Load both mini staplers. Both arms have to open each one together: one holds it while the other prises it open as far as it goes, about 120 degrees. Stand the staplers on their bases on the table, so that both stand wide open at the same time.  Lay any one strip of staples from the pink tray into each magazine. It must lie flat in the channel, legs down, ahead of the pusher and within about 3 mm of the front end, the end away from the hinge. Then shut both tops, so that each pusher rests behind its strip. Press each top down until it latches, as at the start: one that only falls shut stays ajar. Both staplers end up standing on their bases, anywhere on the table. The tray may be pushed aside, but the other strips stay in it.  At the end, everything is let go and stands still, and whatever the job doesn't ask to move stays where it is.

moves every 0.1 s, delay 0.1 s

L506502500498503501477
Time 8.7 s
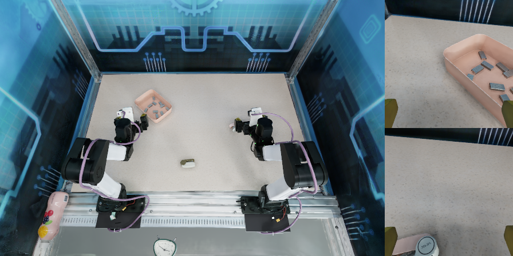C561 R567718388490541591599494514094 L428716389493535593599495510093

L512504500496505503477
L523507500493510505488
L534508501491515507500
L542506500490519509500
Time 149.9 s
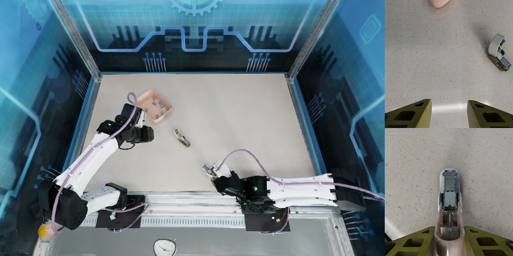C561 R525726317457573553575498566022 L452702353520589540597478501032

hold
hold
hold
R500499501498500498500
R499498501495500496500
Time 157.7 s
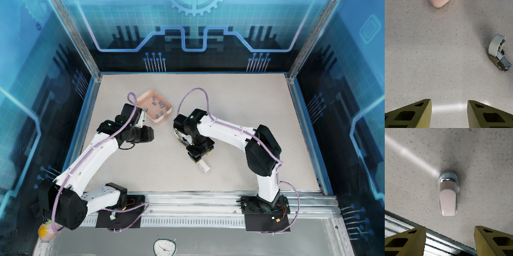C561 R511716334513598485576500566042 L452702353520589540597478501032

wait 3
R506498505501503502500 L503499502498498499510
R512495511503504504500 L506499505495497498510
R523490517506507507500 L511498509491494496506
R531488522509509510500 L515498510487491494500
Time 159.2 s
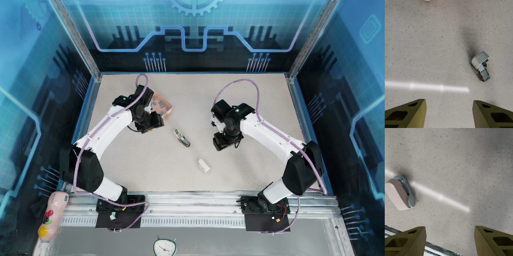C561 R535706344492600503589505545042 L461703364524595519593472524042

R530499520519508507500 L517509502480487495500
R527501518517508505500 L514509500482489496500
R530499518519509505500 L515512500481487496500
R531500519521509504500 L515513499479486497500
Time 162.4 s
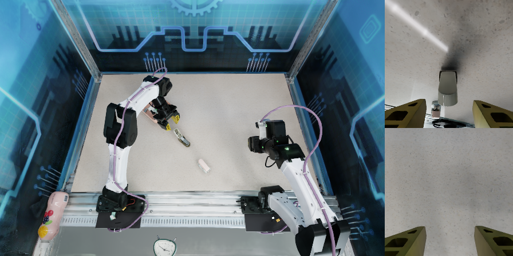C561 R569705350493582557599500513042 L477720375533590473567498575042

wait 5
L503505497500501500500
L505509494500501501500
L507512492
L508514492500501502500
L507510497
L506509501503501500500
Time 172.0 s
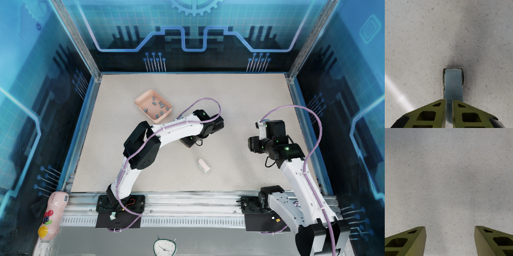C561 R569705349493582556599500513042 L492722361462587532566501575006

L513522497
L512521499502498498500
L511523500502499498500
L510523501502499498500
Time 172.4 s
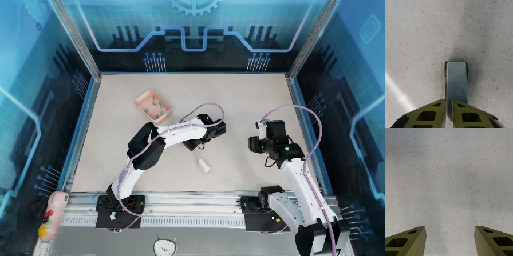C561 R569705349493582556599500513042 L493726359461586531566503575006

L510521502502499497500
L510516504502498496500
L509516504502499496500
L509516504502499496500
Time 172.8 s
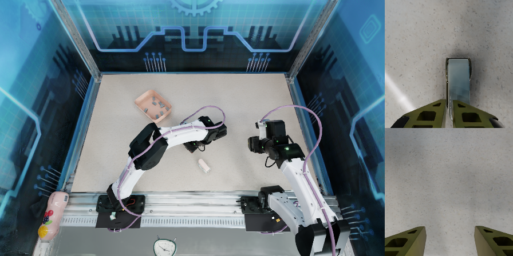C561 R569705349493582556599500513042 L494728358460586532566503575006

L509516504501499497500
L506509506501499496500
L504501509501499496500
L505492507501499496537
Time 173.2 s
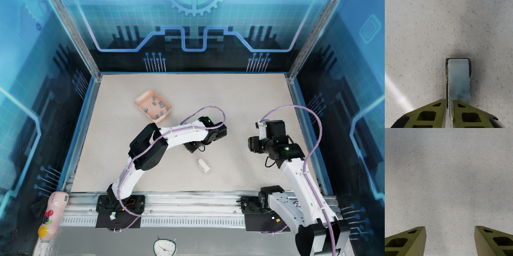C561 R569705349493582556599500513042 L494728358460586532566503575006

L507483505501499496537
L514481501501499496520
L516480498501499496500
L513482494
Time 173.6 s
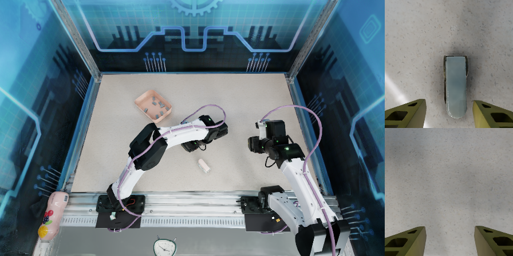C561 R569705349493582556599500513042 L496725359462587532565500576042

L509488490
L507491491
L504492495
L504492497
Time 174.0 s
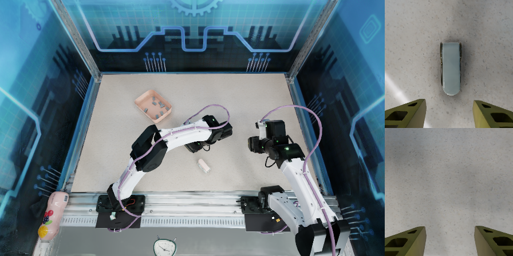C561 R569705349493582556599500513042 L499723356463587532566500575042

L504492496
L506491495
L506492495
L504493498
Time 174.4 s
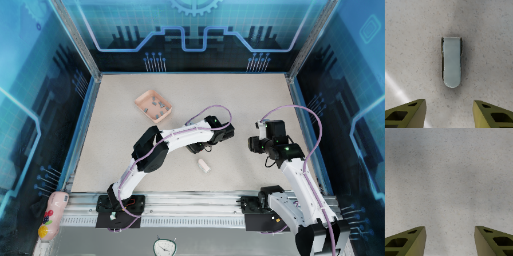C561 R569705349493582556599500513042 L501722355463587532565500576042

L501494500
L499494501
L500494501
L500494501
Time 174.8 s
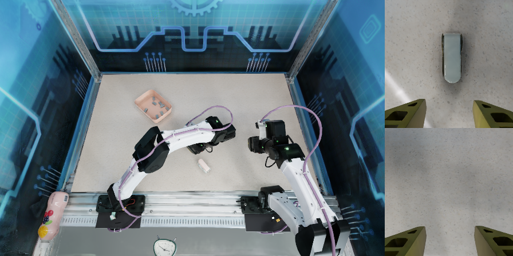C561 R569705349493582556599500513042 L502721354463587532565500576042

L500495501
L499497501
hold
hold
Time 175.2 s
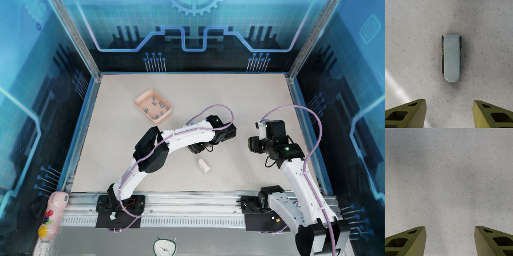C561 R569705349493582556599500513042 L502720354463587532565500576042

hold
hold
hold
hold
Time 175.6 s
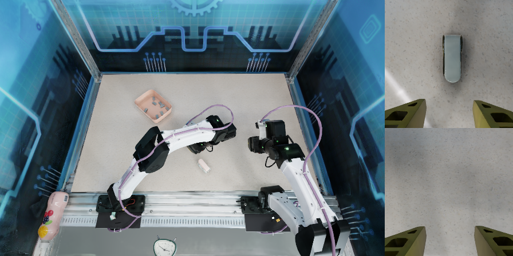C561 R569705349493582556599500513042 L502720354462587532565500576042

hold
hold
hold
hold
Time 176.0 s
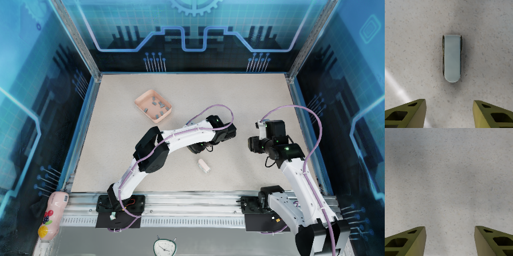C561 R569705349493582556599500513042 L502720354462587532565500576042

hold
hold
hold
hold
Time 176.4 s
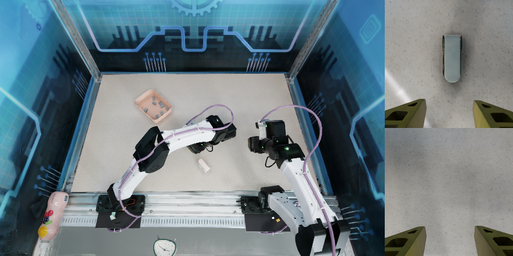C561 R569705349493582556599500513042 L502720354462587532565500576042

done
